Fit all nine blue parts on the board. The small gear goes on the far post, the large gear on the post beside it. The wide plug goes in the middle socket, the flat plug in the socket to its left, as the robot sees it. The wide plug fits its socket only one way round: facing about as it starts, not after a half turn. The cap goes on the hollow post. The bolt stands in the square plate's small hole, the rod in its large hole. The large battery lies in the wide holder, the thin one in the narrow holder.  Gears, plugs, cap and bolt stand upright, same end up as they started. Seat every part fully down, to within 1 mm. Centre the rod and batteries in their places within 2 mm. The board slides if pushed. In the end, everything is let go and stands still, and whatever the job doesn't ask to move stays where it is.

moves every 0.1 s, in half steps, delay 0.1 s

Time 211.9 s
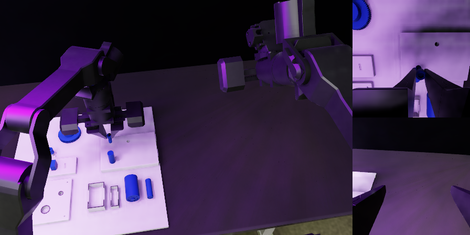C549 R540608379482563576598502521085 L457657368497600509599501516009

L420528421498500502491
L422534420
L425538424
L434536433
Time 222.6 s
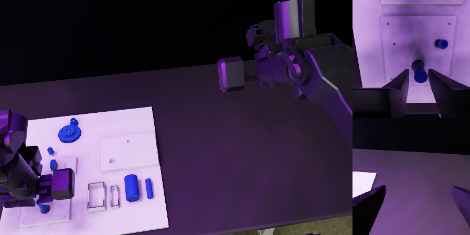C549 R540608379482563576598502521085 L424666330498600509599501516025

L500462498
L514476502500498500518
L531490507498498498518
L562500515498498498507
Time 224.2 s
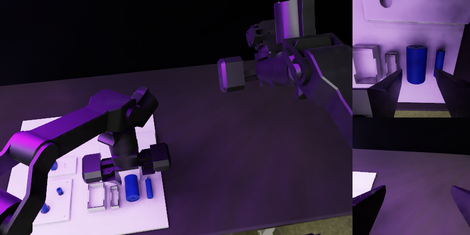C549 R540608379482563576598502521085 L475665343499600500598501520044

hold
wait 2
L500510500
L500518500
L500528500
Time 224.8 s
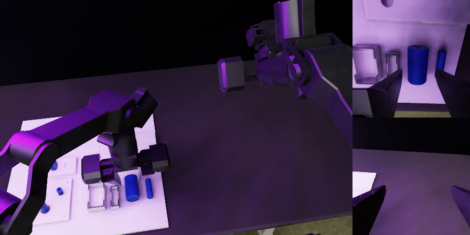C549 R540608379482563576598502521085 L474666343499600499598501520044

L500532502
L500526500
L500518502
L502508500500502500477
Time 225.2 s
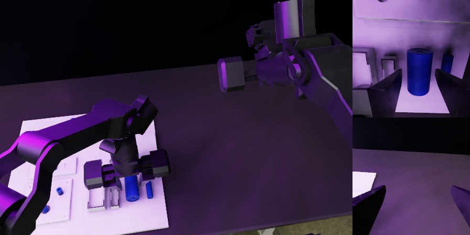C549 R540608379482563576598502521085 L474672343499600499598501520044

L500504500500502500477
L500500500500502500490
L500500500500500500493
L500498502500500500493
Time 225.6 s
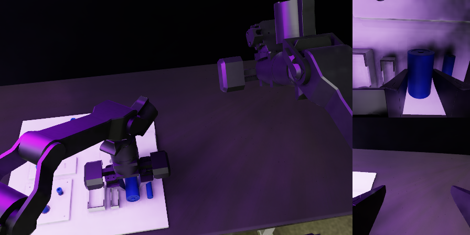C549 R540608379482563576598502521085 L474673343499600499598501519029

L500500500500500500493
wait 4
L500490500
L500480500
L502468500
L500462500
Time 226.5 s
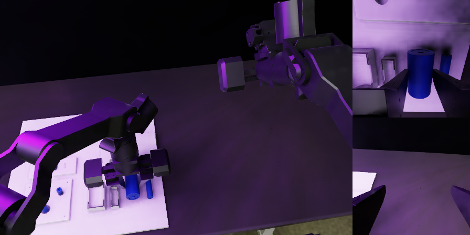C549 R540608379482563576598502521085 L474670343499600499598501519029

L487470495
L473482495
L449496490498502500490
L434502485
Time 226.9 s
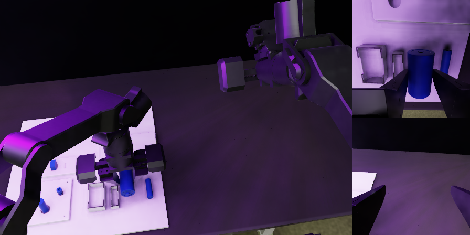C549 R540608379482563576598502521085 L471665342499600499598501519028

L428506484500504502490
L428506484502504502504
L444504486
L459502491
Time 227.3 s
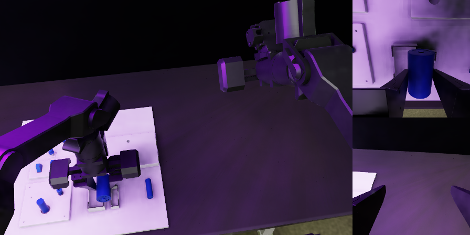C549 R540608379482563576598502521085 L457666339499600499599501517028

L481502496500502500490
L494500499
hold
L500500502500500500504
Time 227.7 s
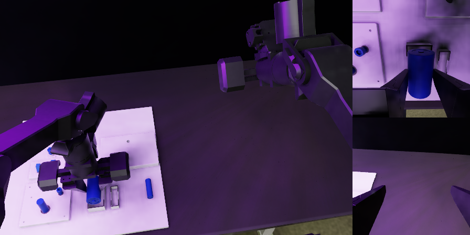C549 R540608379482563576598502521085 L453666338499600499599501516028

hold
L500504502
L500508500500500500490
L498510500
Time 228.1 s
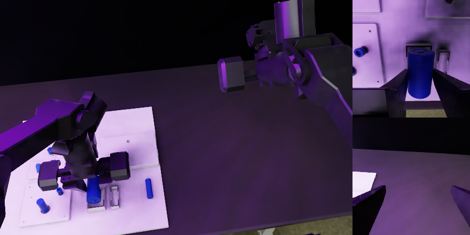C549 R540608379482563576598502521085 L453666338499600499599501516028

L500512500
L500516500500500500504
L500520500
L500520500
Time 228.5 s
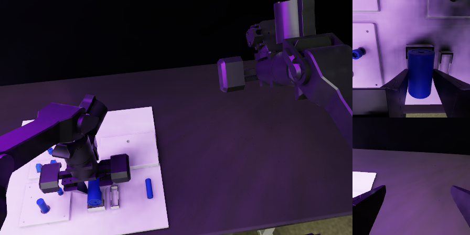C549 R540608379482563576598502521085 L453669338499600499599501516028

L500518500498500500490
L500512498
L500504498
L498502498500500500504
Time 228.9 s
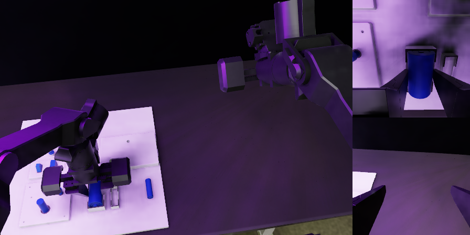C549 R540608379482563576598502521085 L453671338499600499599501516028

hold
hold
L500500500500500500490
hold
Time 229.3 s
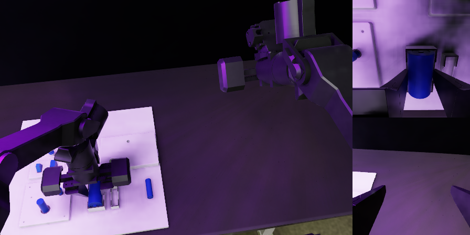C549 R540608379482563576598502521085 L453671338499600499599501516028

L500500502500500500515
L502500500500500500516
L500500500500498500511
hold
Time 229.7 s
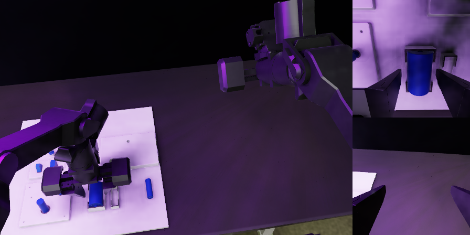C549 R540608379482563576598502521085 L453671338500600499599500516044

L500486500
L500474498
L500466498
L500466500
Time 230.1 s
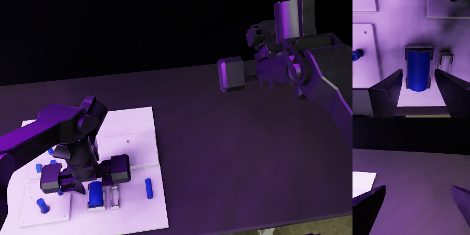C549 R540608379482563576598502521085 L453668338500600499599501516043

L514480502500500500487
L527494505500500500487
L553504508
L572508512
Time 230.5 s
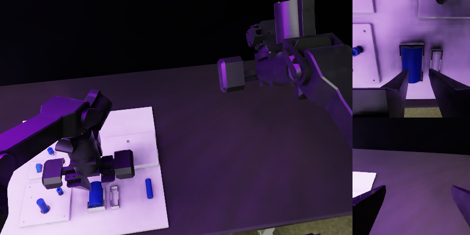C549 R540608379482563576598502521085 L457665339500600499599501516029

L586512514
L592514516500498498500
L588516516
L584514515
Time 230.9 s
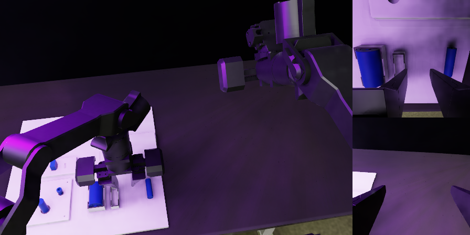C549 R540608379482563576598502521085 L473668342499600499599501516029

L564510511502498500500
L543508507
L519504504
L506502503
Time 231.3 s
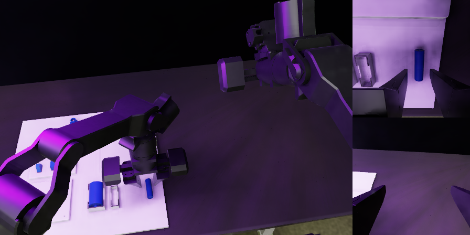C549 R540608379482563576598502521085 L485670343499600499599501517029

hold
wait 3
L500504500
L500512498
L500518500
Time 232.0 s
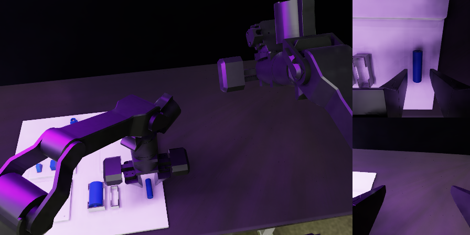C549 R540608379482563576598502521085 L485671344499600499598501517029

L500520502
L500516500
L500514500
L500506500500498498477
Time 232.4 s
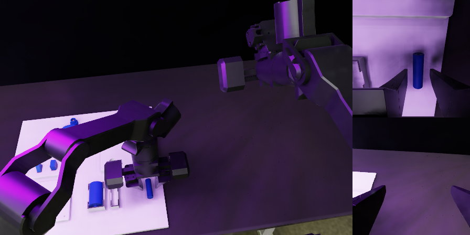C549 R540608379482563576598502521085 L485674344499600499598501517029

L500502500500498498477
L500500500498500500490
hold
hold
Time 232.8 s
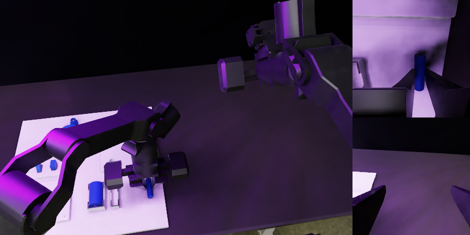C549 R540608379482563576598502521085 L485675344499600499598501518011

hold
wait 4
L500494498
L500486500
L500472498
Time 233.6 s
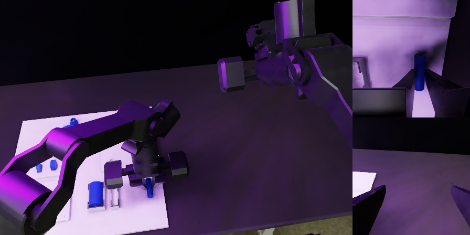C549 R540608379482563576598502521085 L485674344499600499598502518011

L500464500
L485464496
L473468493
L450486488
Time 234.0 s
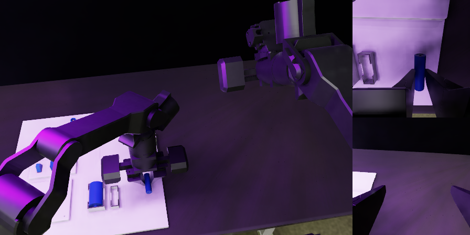C549 R540608379482563576598502521085 L483667343499600499598501518011

L436504483500502502490
L427516482
L430520484500504500490
L444518488
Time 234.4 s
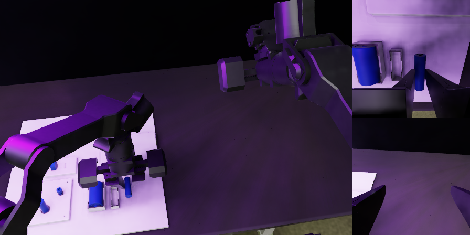C549 R540608379482563576598502521085 L471668340499600498598501517011

L459512491
L481504494
L494502497
hold
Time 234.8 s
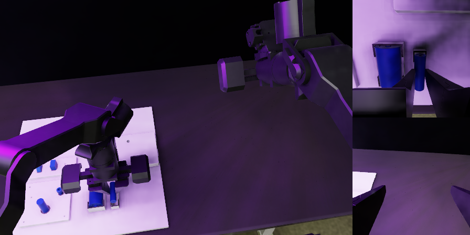C549 R540608379482563576598502521085 L464670338499600498599501517011

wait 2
L500504500
L500508500
L500510500
L500512502
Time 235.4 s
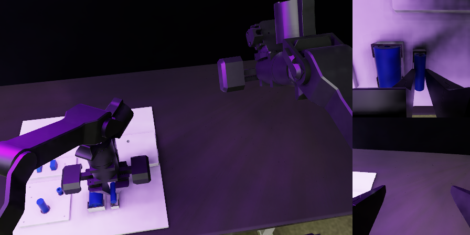C549 R540608379482563576598502521085 L464670338499600499599501516011

L500514500
L500516500
L500510500
L500506500
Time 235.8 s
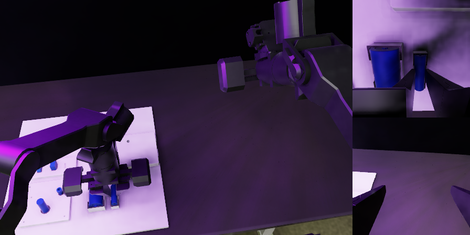C549 R540608379482563576598502521085 L464673338499600499599501516011

hold
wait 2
L500500500500500500514
L502498500500502500512
L500498500500500500511
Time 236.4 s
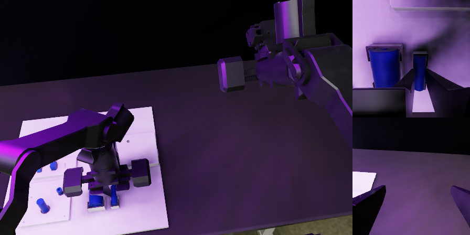C549 R540608379482563576598502521085 L464673338499600499599501516019

hold
L500480500
L500464500
L500430500
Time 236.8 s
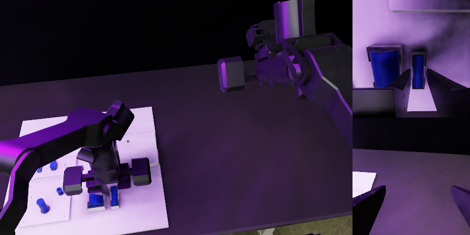C549 R540608379482563576598502521085 L464671339500600499599501516021

L498408498
L490392503504500502540
L485392510508500501540
L471408527514500502540
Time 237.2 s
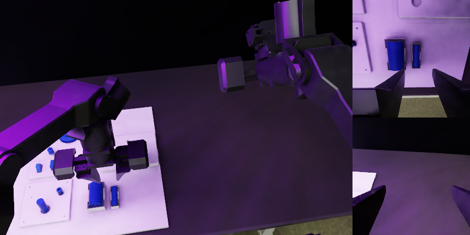C549 R540608379482563576598502521085 L463653339499600500599501516047

L458428539519500504528
L451460548523500505515
L450482554525500505500
L452498552523500505500
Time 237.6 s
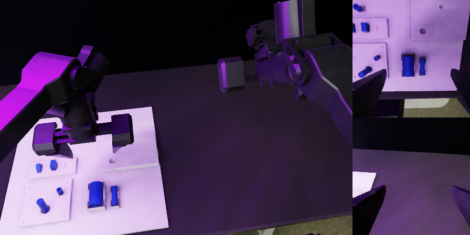C549 R540608379482563576598502521085 L455641348497599513599501516086

L455498547523498503500
L466498534516498502500
L477496525512500503500
L489498511506500501500
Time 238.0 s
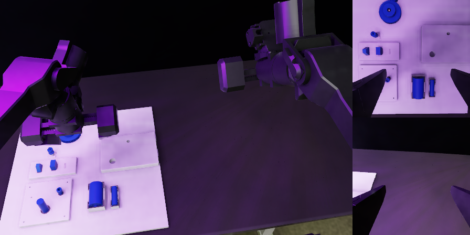C549 R540608379482563576598502521085 L448641356495596527599500517086

L496498502
hold
hold
hold
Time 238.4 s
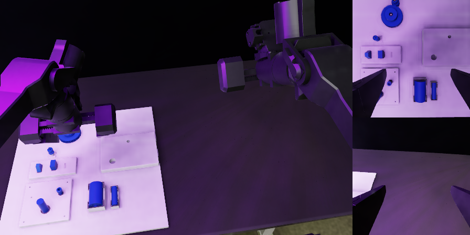C549 R540608379482563576598502521085 L447641357495596528599501516086

hold
hold
hold
hold
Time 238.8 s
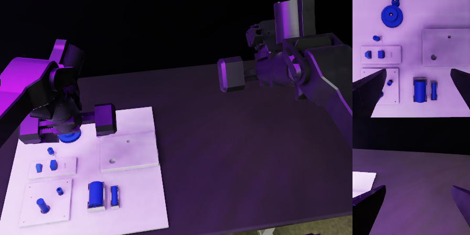C549 R540608379482563576598502521085 L447641357495596528599501516086

hold
hold
hold
hold
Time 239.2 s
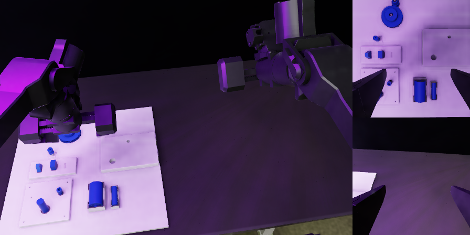C549 R540608379482563576598502521085 L447641357495596528599501516086

hold
hold
hold
hold
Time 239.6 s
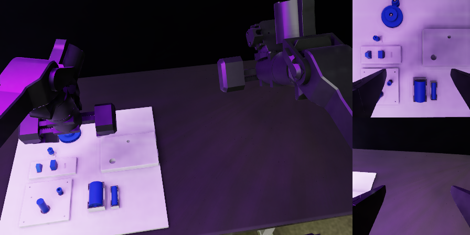C549 R540608379482563576598502521085 L447641357495596528599501516086

done
